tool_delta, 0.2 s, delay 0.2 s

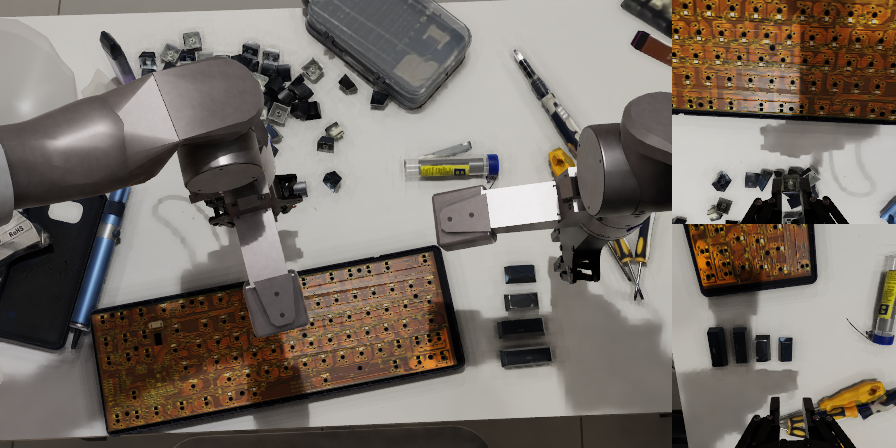R 217 1004 245, -2 100 -1, -5 1 100, 21. L -76 1029 286, 3 100 0, -96 3 -27, 16. Camera 1084, 0 97 26, 100 0 0

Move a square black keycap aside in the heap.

R500500500500500500499 L513463523498499501495
